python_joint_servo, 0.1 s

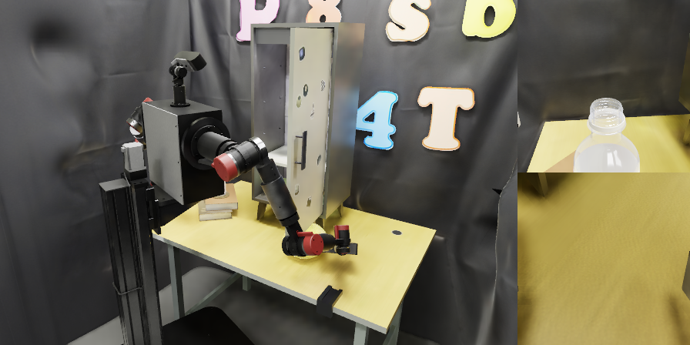R joints -73 70 72 -60 -88 -40 96, 567 -244 38, 61 65 -46, 73 -69 -1, 69. L joints 48 40 42 -130 67 125 -115, 318 418 321, 97 26 0, 26 -97 0, 70. Camera -550 -1216 902, 55 76 -34, 81 -59 0
right.servo_j([-1.276, 1.228, 1.264, -1.045, -1.536, -0.696, 1.677])
right.gripper.move(0.069)
left.servo_j([0.837, 0.705, 0.728, -2.273, 1.172, 2.185, -2.011])
left.gripper.move(0.070)

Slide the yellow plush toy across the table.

right.servo_j([-1.306, 1.256, 1.308, -1.027, -1.457, -0.708, 1.556])
right.gripper.move(0.070)
left.gripper.move(0.069)
